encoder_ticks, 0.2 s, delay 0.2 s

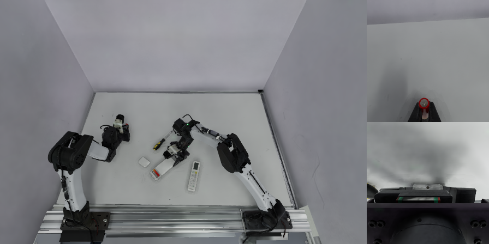R joints 43 151 124 -61 -49 -90, 282 34 15, -50 56 -66, -73 -68 -3, 54. L joints -13 121 44 55 -1 -2, 482 296 34, 90 -18 -39, -19 -98 1, 9. Camera -116 -25 964, 56 -1 -83, -1 -100 0
2534,3764,3457,1350,1495,1025,54,1904,3427,2547,2672,2035,2030,9

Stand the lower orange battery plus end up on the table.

2531,3760,3445,1362,1498,1032,13,1908,3437,2555,2726,2047,2042,2
